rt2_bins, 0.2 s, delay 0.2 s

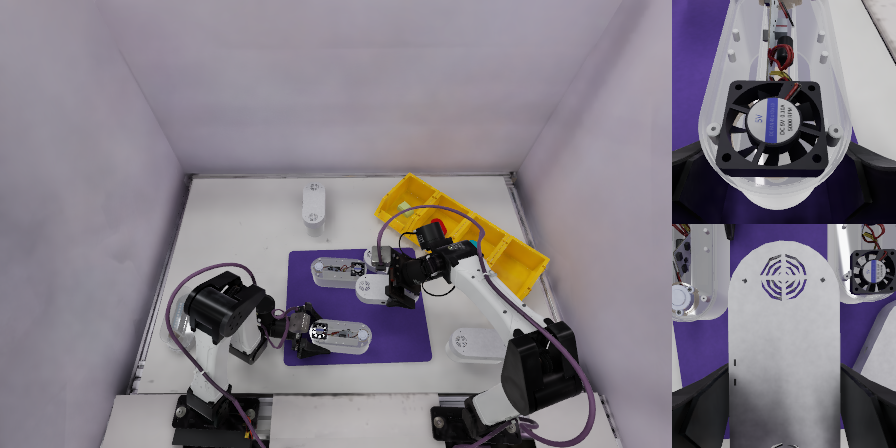R 284 -103 135, 0 71 -71, 100 -4 -3, 70. L 186 50 23, -7 -99 -12, -100 6 5, 61. Camera -83 6 989, 55 3 -84, 4 -100 -1

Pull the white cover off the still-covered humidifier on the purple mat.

0 128 127 105 129 128 130 175 128 128 128 128 128 128 200
